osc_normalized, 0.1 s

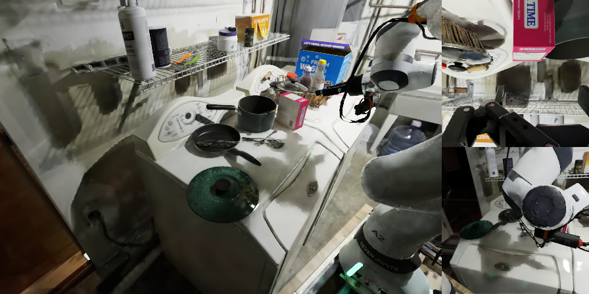R 447 -325 216, 89 0 -45, 0 100 0, 78. Camera 18 532 547, 64 -49 -59, -60 -80 2

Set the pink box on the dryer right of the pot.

[0.000, 0.000, 0.000, 0.000, 0.000, 0.000, -0.85]
